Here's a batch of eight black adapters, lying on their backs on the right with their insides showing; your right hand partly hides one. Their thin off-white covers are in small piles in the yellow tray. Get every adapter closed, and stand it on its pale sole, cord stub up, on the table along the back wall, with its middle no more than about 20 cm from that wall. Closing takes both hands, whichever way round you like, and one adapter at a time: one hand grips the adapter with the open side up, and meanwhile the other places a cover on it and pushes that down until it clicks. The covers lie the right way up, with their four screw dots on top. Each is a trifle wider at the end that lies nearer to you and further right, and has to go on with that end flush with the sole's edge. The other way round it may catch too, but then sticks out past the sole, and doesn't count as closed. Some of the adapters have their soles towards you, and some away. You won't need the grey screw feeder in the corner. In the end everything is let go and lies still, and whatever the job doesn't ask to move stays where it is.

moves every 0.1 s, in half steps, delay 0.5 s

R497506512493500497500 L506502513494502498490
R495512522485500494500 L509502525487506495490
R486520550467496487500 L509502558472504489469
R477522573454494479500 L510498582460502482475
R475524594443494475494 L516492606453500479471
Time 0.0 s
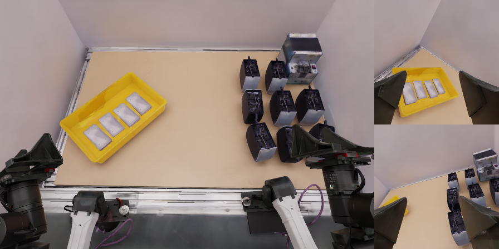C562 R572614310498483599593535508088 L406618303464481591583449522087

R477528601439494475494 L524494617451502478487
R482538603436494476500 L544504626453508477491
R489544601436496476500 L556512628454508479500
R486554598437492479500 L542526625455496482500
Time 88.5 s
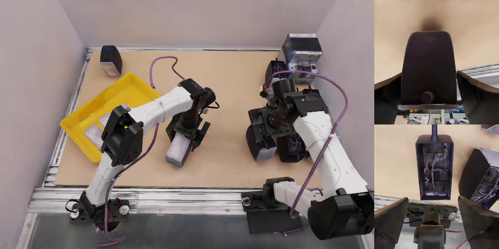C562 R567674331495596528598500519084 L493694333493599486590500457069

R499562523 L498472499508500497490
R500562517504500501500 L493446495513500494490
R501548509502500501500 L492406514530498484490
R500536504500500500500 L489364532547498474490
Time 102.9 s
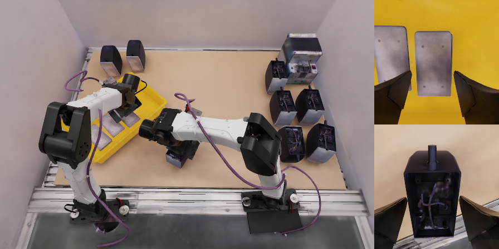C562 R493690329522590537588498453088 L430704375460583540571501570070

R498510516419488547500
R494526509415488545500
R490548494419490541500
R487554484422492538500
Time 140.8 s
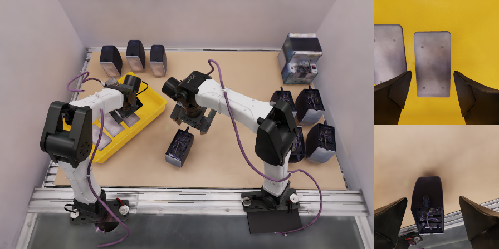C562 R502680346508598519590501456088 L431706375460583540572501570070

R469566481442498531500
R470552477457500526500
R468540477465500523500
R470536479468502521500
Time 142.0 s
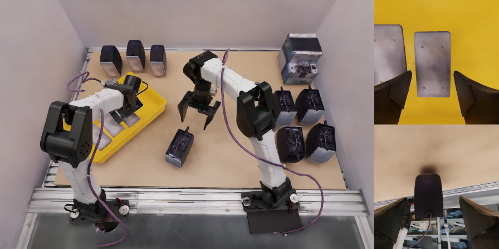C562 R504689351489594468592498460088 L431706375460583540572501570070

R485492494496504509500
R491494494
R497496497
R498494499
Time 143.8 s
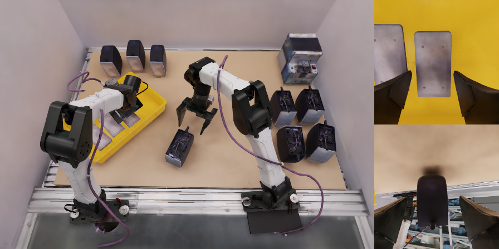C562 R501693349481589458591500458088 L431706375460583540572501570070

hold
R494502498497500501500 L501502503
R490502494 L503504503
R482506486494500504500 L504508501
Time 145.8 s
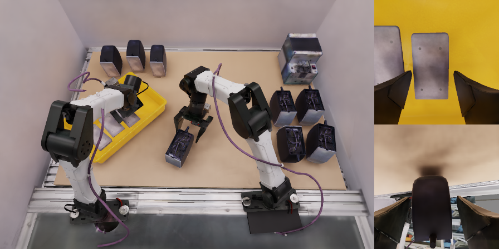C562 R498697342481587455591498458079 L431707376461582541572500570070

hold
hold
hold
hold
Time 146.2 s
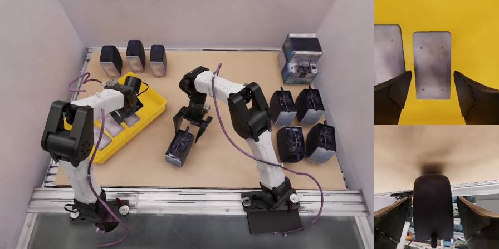C562 R497697341480586454591499458079 L431707375460583540572501570070

hold
R501500503500500500462 L500498500500500500470
R502500501500500500462 L501500498500500500470
R502500501500500500473 L501498498500500500479
R499500502500500500481 L500500500500500500481
R499500502500500500480 L500498500500500500481
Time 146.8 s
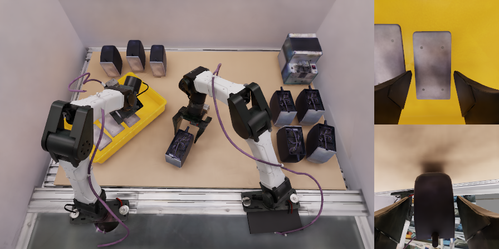C562 R496696341479586454591500458079 L431707375460583540572501570070

R499500502500500500480 L500498500500500500481
L500488500503500499490
L498478499
L495446496508500501490
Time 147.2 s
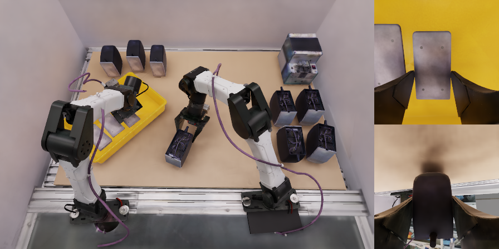C562 R496696341479586454591499458061 L431707375460583540572501570060

L493416491509500504490
L494372483509502510490
L494342478508506518490
L526340463507522516490
L551348447504538512490
L579382407498556506490
L592404384496570500490
L598426369494576500490
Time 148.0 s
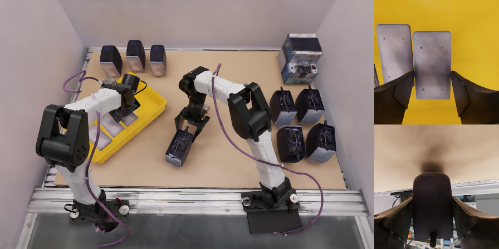C562 R496696341479586454591499458061 L430697372458581541572502570060

L601446357489578500490
L604460361491578501490
L607472362493578501490
L608484360497580501490
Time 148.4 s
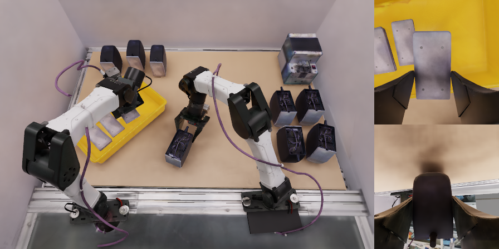C562 R496696341479586454591499458061 L439680365464578551583501556060

L608490360500580500490
L604494365503576499490
L600494370503572499490
L576494401501556498490
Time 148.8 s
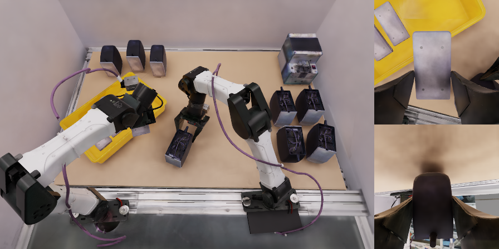C562 R496696341480587454591499459061 L456670345487578561598501521060

L554494429501542498490
L529494466501524498490
L515494484501514496490
L512492492500508496490
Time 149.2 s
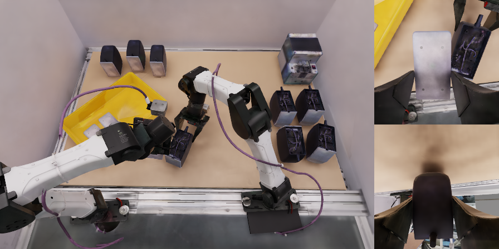C562 R496696341480587454591499459061 L474669323512578561598501479060

L511492494500508496490
L510490496500506496490
L510490496500506496490
L510490496500506496490
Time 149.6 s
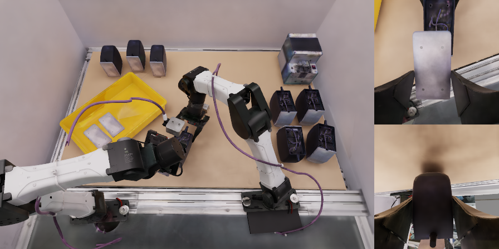C562 R496696341480587454591499459061 L481670313523578558592502461060

L510490497500506496490
L507490499500504496490
L504492500
L504494501
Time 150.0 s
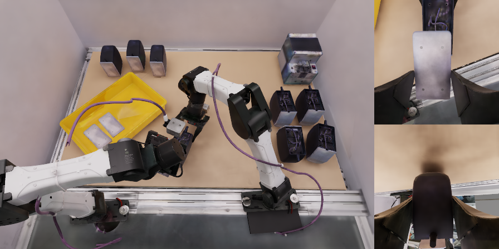C562 R496696341480587454591499459061 L481670312523578558591503460060

L502496501
L502496501
hold
hold
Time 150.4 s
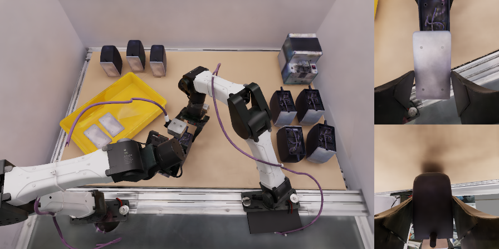C562 R496696341480587454591499459061 L482669312526578557590501457060

hold
hold
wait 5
L508502512501500498490
L519502523503502497490
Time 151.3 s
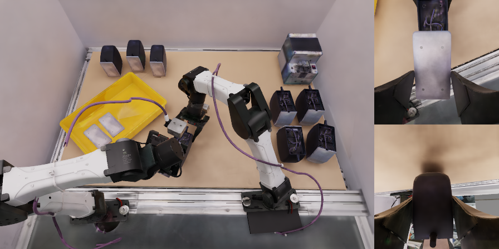C562 R496696341480587454591499459061 L482669312527578557590500457060

L533506548
L544512572505500498490
L545522585
L544526584504500500490
L533528563
L525526549503502499490
L516522530
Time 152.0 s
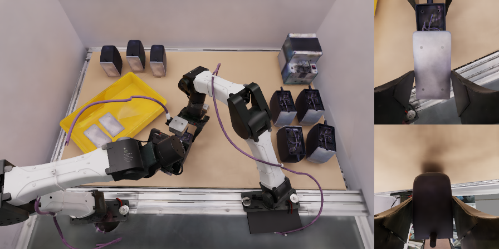C562 R496696341480587454591499459061 L485668315528577558590500457060

L509522521499502502490
L504520512
L501520509
L500516506
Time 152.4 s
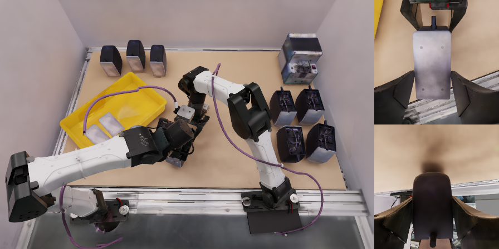C562 R496696341480587454591499459061 L489673327525576559591501460060

L500514506
L500514506
L500514506
L498514506
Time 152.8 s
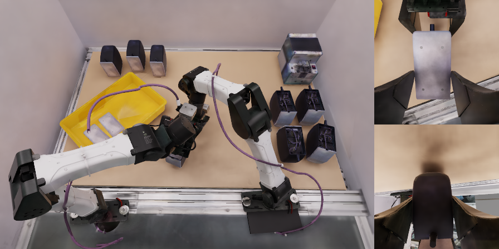C562 R496696341480586454591499459061 L490674328526576560591501459060

L499512504
L497508501
L496508499
L495508496
L495508496
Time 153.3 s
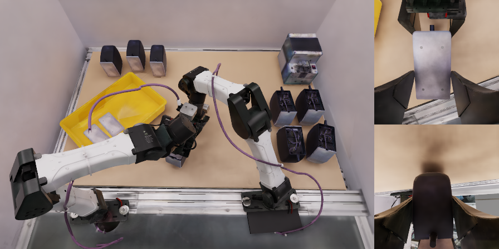C562 R496696341480586454591499459061 L491674329526576559591501459060

L494508498
L496504499
hold
hold
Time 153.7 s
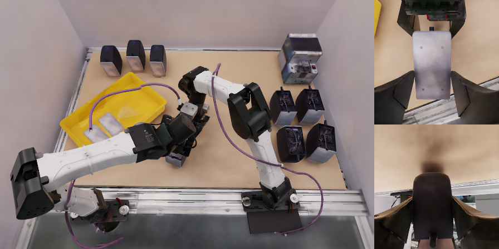C562 R496696341480586454591499459061 L491675329526576559591501459060

hold
L502500501
L502502501501498498490
L502506501
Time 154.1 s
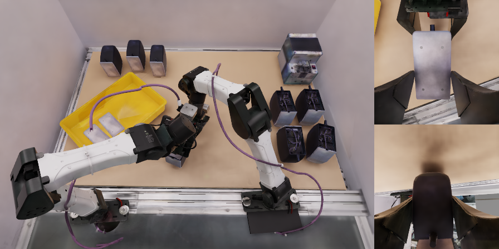C562 R496696341480586454591499459061 L490676329525577559591502459060

L502510501
L502510501
L502508501
L502504501
hold
L504498501
L504496501
L502496501
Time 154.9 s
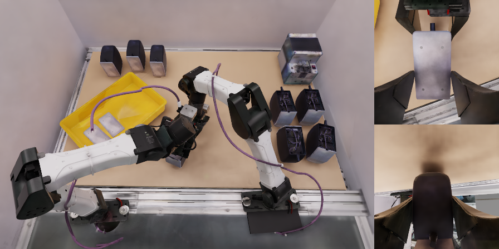C562 R496696341480586454591499459061 L490678329525577559591502459060

hold
hold
L502500501
hold
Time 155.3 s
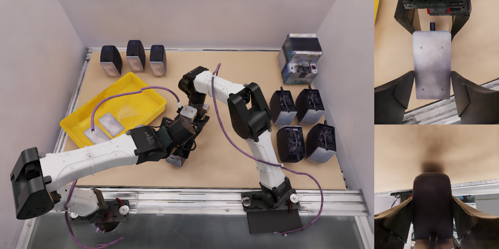C562 R496696341480586454591499459061 L490678329525577559591502459060

L500506500498498499490
L500510500
L500512500
L500512500
L496516499495500502490
L491520494494500504490
L479534483489500511490
L467548474482502519490
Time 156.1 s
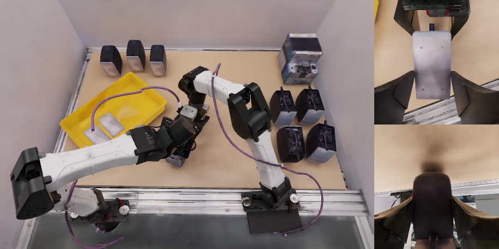C562 R496696341480586454591499459061 L490678329526577559591501459060

L455566462476502527490
L440584450469504535490
L428598443464504541490
L418610435460504546490
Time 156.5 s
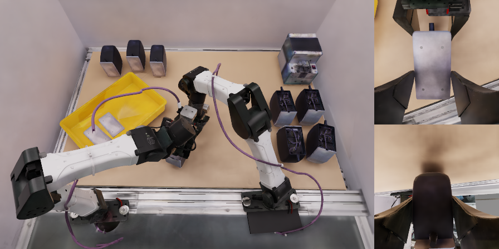C562 R496696341480586454591499459061 L490679329526577559591501459060

L416612431458504550490
L412608430458506550490
L412608430458506550490
L412606430458506550490
L412606430458506550490
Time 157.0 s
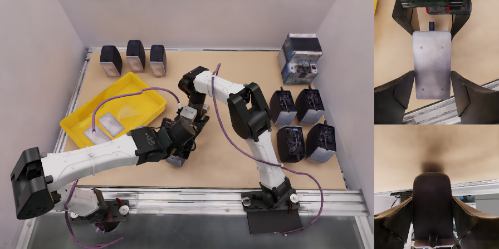C562 R496696341480586454591499459061 L490680329525577558591501459060

L412608430458506550490
L423592439464506541490
L435576448471504536490
L459546468480502522490
L485516490493502508490
L494504498497500503490
L504490506503498497490
L503492503
L503494503
L503494503501500498514
L503494503501500498508
L503494503501500498507
L503494503
L501494503
L501494503
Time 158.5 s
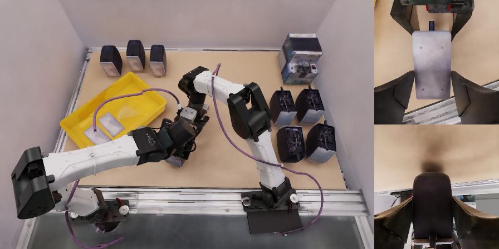C562 R496696341479586454591499459061 L490680329525577558591501459061

L501494503
L501494503
L502494501
L504494501
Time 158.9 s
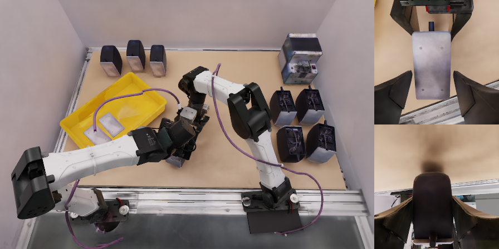C562 R496696341479586454591499458061 L490680329525577558591501459069

L504494501
L504494500
L502496501
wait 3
R502500501501500498529 L501500498500500500511
R502500501500500500529 L500500500500500500511
R502500501501500498525 L500500500500500500509
R504502500
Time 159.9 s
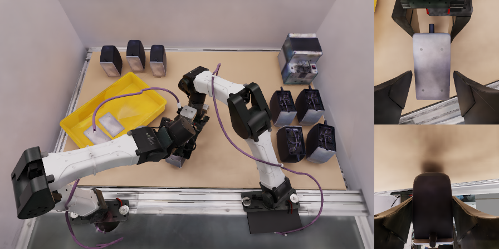C562 R496696341479586454591499458061 L490680329525577559591501459069

R505502498
R507502499
R507502499
R519496507504500491500
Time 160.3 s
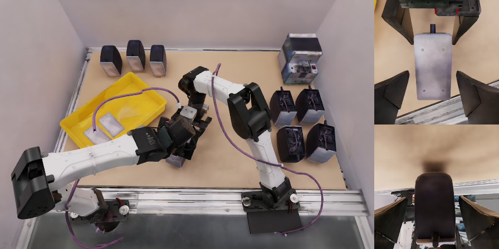C562 R496696341478586454591501458087 L490680329526577559591501459079

R529490514506498485500
R543470537517498479500
R550450557528498474500
R553428571542500470500
R554414569554502463500
R548402556564498465500 L499502497
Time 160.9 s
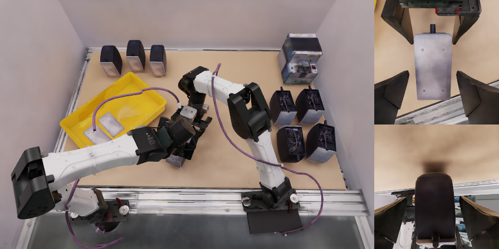C562 R496696341480587454591499459088 L490680329526577559591501459079

R545388548571494468500 L498504495497502501500
R563396543565484479500 L494516487487502506500
R582414542556478488500 L491530479477504510500
R627450543542472491500 L484544476457504521500
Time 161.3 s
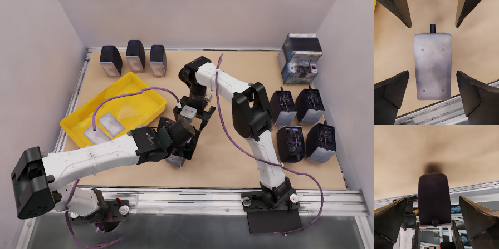C562 R501689351489595470591497459088 L490680329526577559591501459079

R661480545532466491500 L479556472440504530500
R677496552527462492500 L478552474429504536500
R677498554526458493500 L475544471422504540500
R672498550528452494500 L475532471419504541500
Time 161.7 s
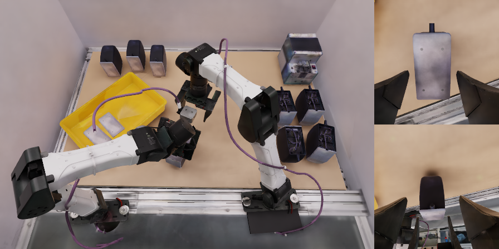C562 R505677356499600496592499461088 L491680329526578557591500459079

R669496547528450494500 L474524472417504540500
R669496547530450495500 L477526478423506536500
R669496547529450497500 L480526481428506534500
R665498545527450496496 L483530482446506528500
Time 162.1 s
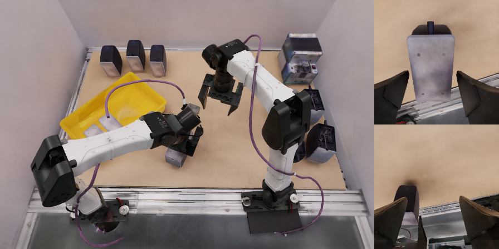C562 R529673359502600506595500469088 L491685330517591537591499460079

R663500544527450498500 L489530485459506520500
R656500541525454497500 L485524479472504515500
R648500538525458497500 L484516481483504510500
R617500532519468497500 L482510480486502507500
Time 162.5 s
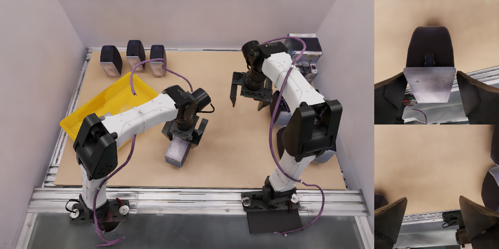C562 R560674364501599515599501485088 L493689335503600503592499461079

R585502530515476495500 L483508482488502508500
R546502529512480496500 L484508481488502508500
R521498532512484496500 L483508482488502508500
R510494530512486498500 L484508481488502508500
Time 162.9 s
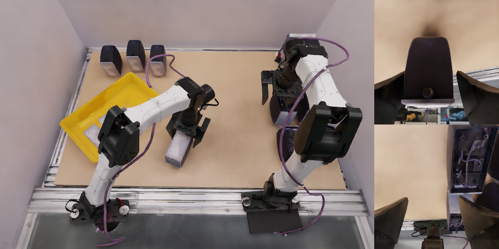C562 R587674367499597522600502497085 L494693336497600491592499460079

R508494529512490498500 L484508481488502508500
R510494528510492497500 L485506483491502507500
R508494527510494497500 L489504489494502504500
R510496523510496497500 L492502493
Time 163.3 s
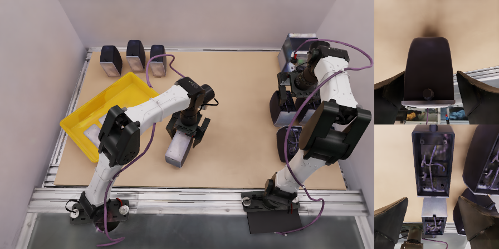C562 R596675367498597524600502502085 L494693336497600491592499461079

R507498516507498499500 L495502496
R505500509 L495502496
L495502496
L495502496
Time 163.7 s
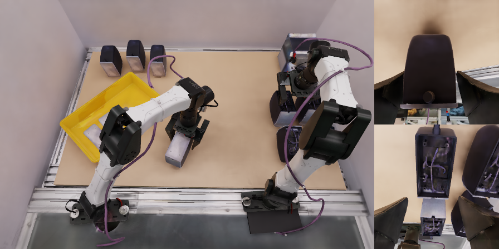C562 R596675368497597525600502506085 L493694334495599488592500460079

hold
hold
L501496503
L503496503
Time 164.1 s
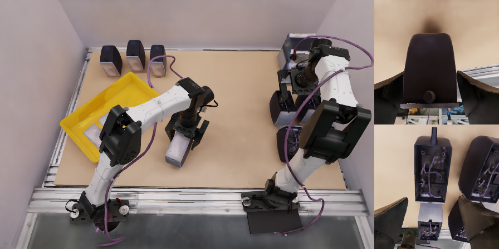C562 R597674371497596529600501508085 L493694334494599487591500459079

L503496503
L503496503
L503496503
L503496503
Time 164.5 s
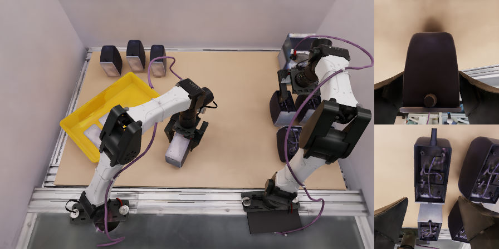C562 R597675371497596529600501508085 L492694333494599486591500459079

L504496501
L503496503
L501496503
L501496503
L504496501
L502496501
R500502506501506498500 L502496501500500500461
R500506515503512499500 L502496501500500500461
R498520525505516498500 L502496501500500500472
R497530535506518496500 L499496502502500501479
R495546535506516496500 L499496502502500501479
R492564525503512497500 L499496502502500501479
R492576510498506499500 L496470499508500497490
R493574501 L495444496513500494490
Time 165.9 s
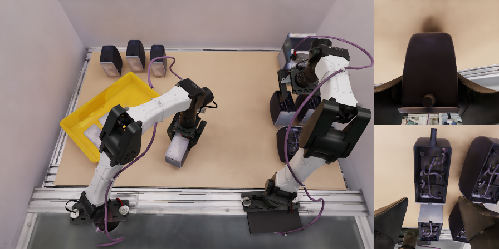C562 R597675372497596529600501505085 L492695333494599486591500460062

R494558498498502499500 L497400518535498484490
R494544493496502499500 L500358537553496476490
R495526496 L501324572567492469490
R494520498 L505312601574488467490
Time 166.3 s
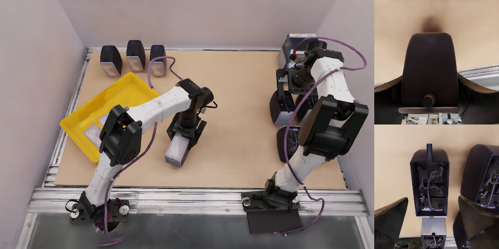C562 R597682375499595531600501499085 L492695333494599486591500460062

R493516495 L514312635579482465490
R494516493 L520316665584478463490
R494516493 L524320693593474458490
R492516493 L532322714603474453490
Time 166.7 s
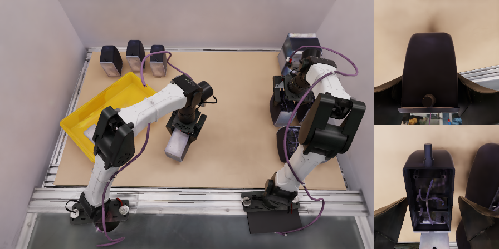C562 R597688374499596529600502499085 L493686338500600501591500459062

R494514493 L530340741609472454490
R495508496 L526342761616470452490
L520338760621466452490
L516336754625462451490
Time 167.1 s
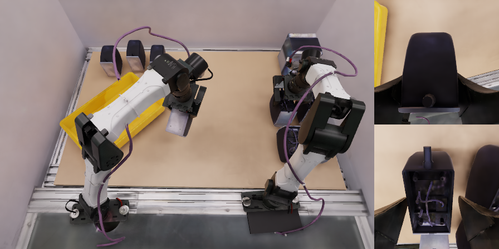C562 R597689375499595530600501498085 L494662354514594532594498465062

L512338738626462454490
L512330727628462455490
L511320724635462453490
L501304727646460449490
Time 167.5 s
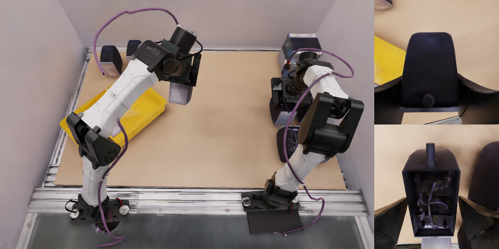C562 R596691374500596528600501498085 L494649380521574564596495474062

L487314719648460448490
L474326709651458447490
L462368690645462451490
L453406671640464453490
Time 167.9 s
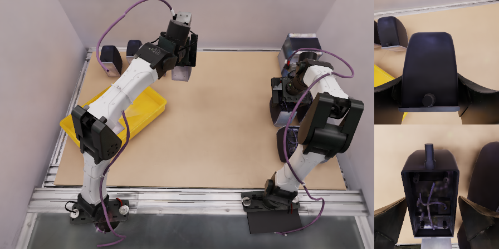C562 R596691374500596528600501498085 L495647405517550585598496483062

L449440652628468457490
L445474635620470460490
L448492619608474462490
L449508605599476464490
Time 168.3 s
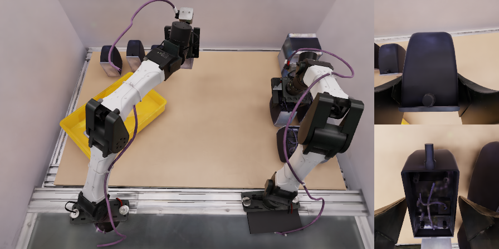C562 R596691374500596528600501498085 L496650421514532594599496487062

L451506588591478466490
L456494573584480467490
L460470557580482468490
L466440542578486467490
